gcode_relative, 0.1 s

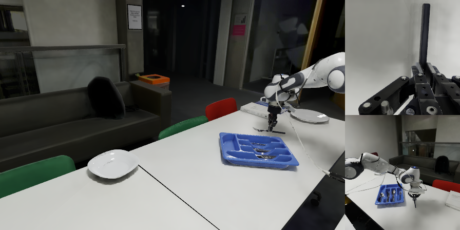R 664 -376 42, 0 0 -100, -65 76 0, 11. Camera 81 898 615, 72 -59 -37, -63 -78 3

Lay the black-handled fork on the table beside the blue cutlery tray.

G91 G1 X-0.1 Y0.0 Z-3.8 A0.0 B0.0 C0.0 S0.0
